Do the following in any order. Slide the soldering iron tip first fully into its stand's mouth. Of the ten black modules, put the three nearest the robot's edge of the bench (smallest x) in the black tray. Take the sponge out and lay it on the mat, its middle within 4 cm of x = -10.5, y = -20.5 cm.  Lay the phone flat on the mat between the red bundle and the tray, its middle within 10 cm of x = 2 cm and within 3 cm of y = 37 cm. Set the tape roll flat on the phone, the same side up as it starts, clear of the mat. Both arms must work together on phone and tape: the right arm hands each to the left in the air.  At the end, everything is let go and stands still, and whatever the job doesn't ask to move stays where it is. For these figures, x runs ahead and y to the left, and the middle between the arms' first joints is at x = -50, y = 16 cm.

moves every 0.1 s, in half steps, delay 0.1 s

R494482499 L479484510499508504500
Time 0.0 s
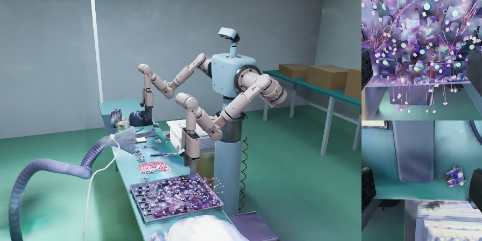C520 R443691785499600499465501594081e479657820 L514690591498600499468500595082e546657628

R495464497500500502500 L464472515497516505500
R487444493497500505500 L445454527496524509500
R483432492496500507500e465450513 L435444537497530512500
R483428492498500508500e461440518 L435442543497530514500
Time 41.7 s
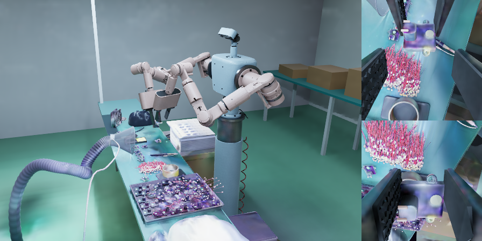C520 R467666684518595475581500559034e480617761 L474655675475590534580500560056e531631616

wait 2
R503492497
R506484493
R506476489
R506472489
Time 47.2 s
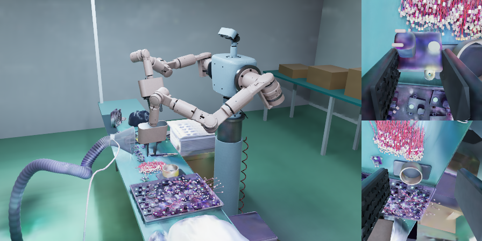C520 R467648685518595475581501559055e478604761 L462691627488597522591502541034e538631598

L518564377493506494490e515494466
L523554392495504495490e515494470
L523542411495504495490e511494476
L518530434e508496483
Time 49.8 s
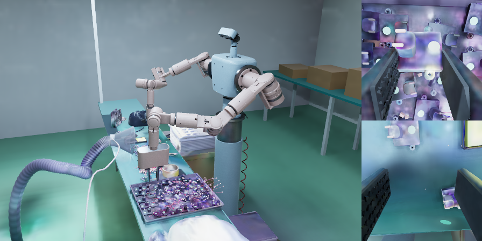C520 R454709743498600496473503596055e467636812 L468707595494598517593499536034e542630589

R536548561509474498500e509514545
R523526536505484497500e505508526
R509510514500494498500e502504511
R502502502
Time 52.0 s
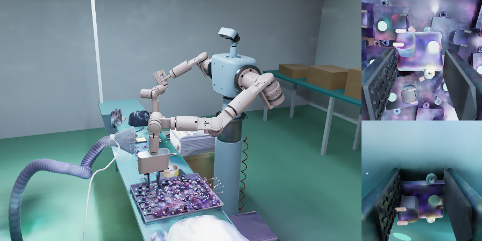C520 R459724752500600499461501592034e471642821 L468713594494598517593500537045e542632590

R500500500500500500467
R500500498500498500467
hold
R500490500 L502490502
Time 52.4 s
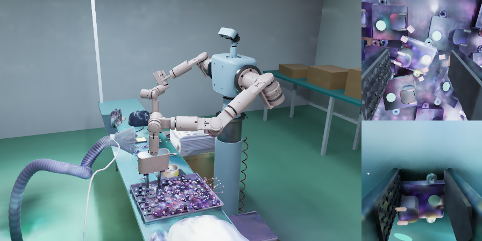C520 R459725752500600500460501592034e471642821 L468713594494598517593500536049e542632590

R500480500 L502480502
R500464492500502500490 L503466531504496501500
R501450484500504500490 L505454562506494501500
R502444462501518496490 L506448575505496503508
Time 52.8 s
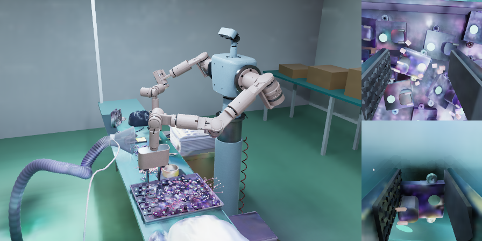C520 R459720751500600500461500592034e470640819 L468707600493598518593500538049e543633590

R504442442502532492490 L506448577505494503508
R508444432502534492490 L506450575505494503500
R511448431502532492490 L505452573505496503500
R511450431500532492490 L505454573505496503500
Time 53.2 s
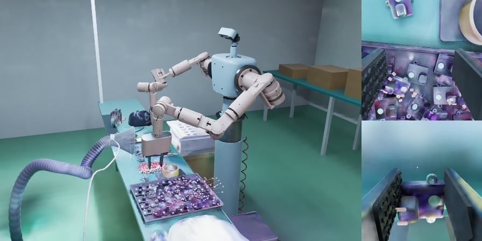C520 R460708740505600501484500599034e468636807 L469696614490597520590500543056e544636591

R509448430500534492490 L505452573505496503500
R509448430500534492490 L505452573507496504500
R511448431500532492490 L505452573507494504500
R510448433498532491490 L505452571505494503500
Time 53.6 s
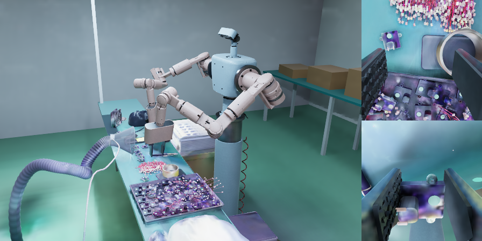C520 R462697724513599498514500599034e469631791 L471685631486596525588500548056e542637596

R510448433497532493490 L505452571505496503500
R510450433497532493490 L503452572505496503500
R510450433497532493490 L503452572505496503500
R510448435497532493490 L505452573505496505500
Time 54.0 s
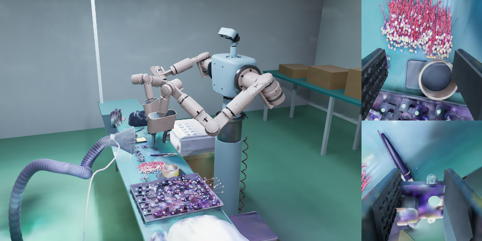C520 R464687712517598493536500593034e470625781 L472677645484594528585499552056e539638601

R510448433495532493490 L505452573505496505500
R508448432495532493490 L505452573505496503500
R508450434495532493490 L503452572505494503500
R510448433493534494490 L503450572505494505500
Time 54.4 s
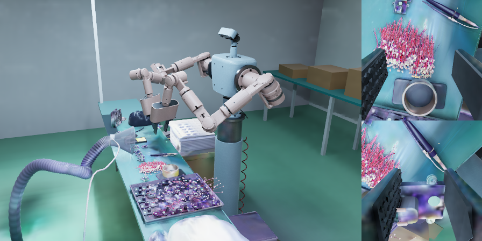C520 R465677699520597487559499581034e473618772 L473667660480593532583499556056e536636609

R510448433493534494490 L505450573505496505500
R508458444493532494490 L503460560505496505500e485472513
R507466457495532495490 L502468547503494503500e488472499
R505482478497516497490 L501482523
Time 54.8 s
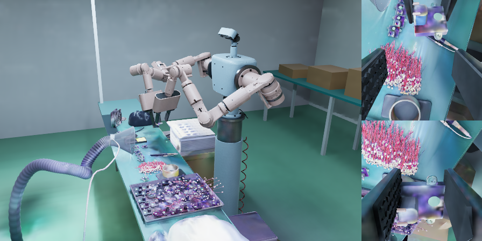C520 R467668686519595477578499562034e476613766 L474657674476591534580499559056e532632615

R502496492 L501494506
hold
hold
hold
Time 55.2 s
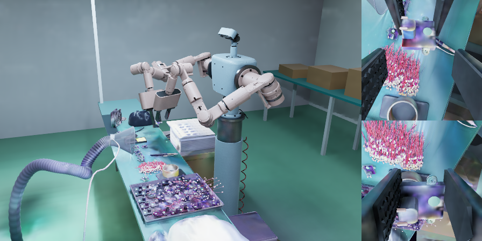C520 R467666684519595475581500559034e476612765 L474656675475591534580499560056e531630615

hold
R505494497
R510488494
R510480490
R511474488
R508474490
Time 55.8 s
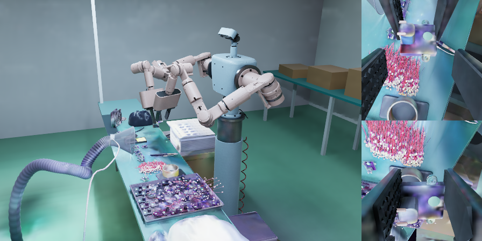C520 R469662682518595474581500559034e477610763 L474656675475591534580499560056e531630615

R506476491
R506482493
R505488495
R503494497
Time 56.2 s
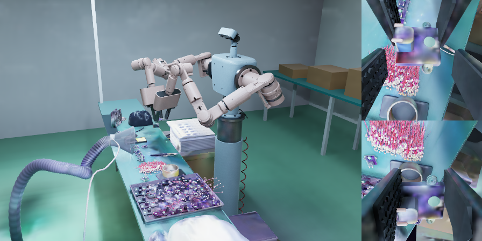C520 R470659681518595474580500559034e478607762 L474656675475591534580499560056e531630615

hold
hold
hold
L500500500502502500460
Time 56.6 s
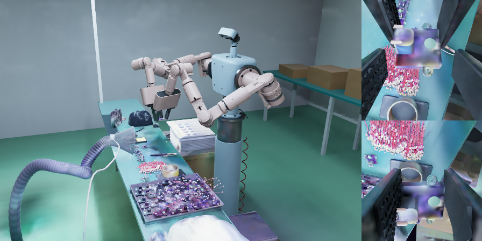C520 R470658680518595474581500559034e478607761 L474656675475591534580499560056e531630615

L498500500500500500460
L500500500500500500467
L500500500500500502467
L500500500500500500467
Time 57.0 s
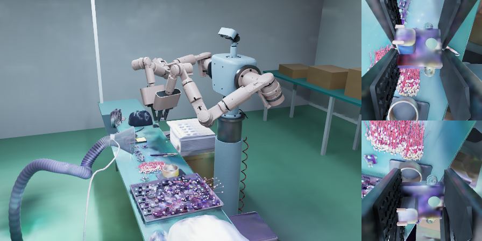C520 R470658680519595475580500560034e478607761 L474656675475591534580500560034e531630615

hold
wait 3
R500500500500500500517
R500500500500500500517
R500500500500500500510
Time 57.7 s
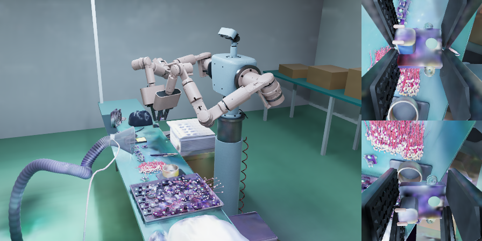C520 R470658680519595475581500559046e478607761 L474656675475591534580500560034e531630615

hold
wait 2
R497492503
R497484505
R494474509
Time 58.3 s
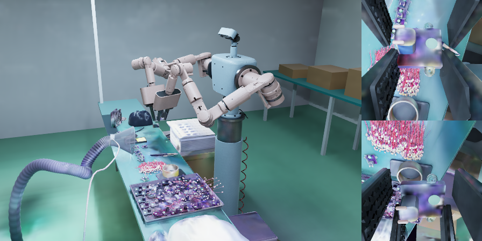C520 R470657681518595475581500559051e478606761 L474656675475591534580500560034e531630615

R491466512
R490466520500500502505
R486468528500500502505
R490482516
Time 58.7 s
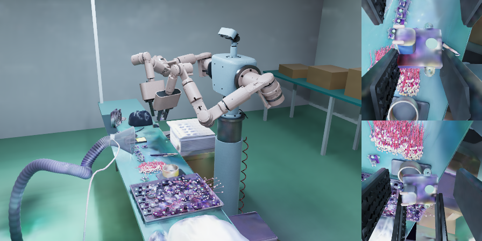C520 R468651684518595475580501559054e477603762 L474656675475591534580500560034e531630615

R497494503
hold
hold
L497506493e503504495
L494522472496502499490e508508483
